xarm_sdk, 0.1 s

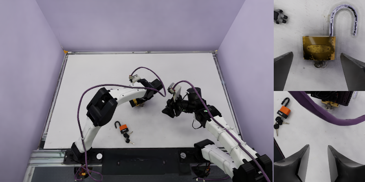R 212 -131 157, 41 74 -53, 78 -58 -22, 36. L 329 9 46, 48 32 -82, 51 -86 -3, 88. Camera -156 7 953, 51 1 -86, 0 -100 -2
right.set_servo_cartesian([212.3, -131.2, 156.9, -157.9, -54.8, 34.9])
right.set_gripper_position(347)
left.set_servo_cartesian([328.9, 9.2, 46.2, -178.0, -35.3, 29.8])
left.set_gripper_position(850)

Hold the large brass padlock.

right.set_servo_cartesian([212.6, -131.0, 156.8, -158.0, -54.9, 34.9])
right.set_gripper_position(346)
left.set_servo_cartesian([338.0, 9.2, 36.4, -179.0, -35.7, 30.3])
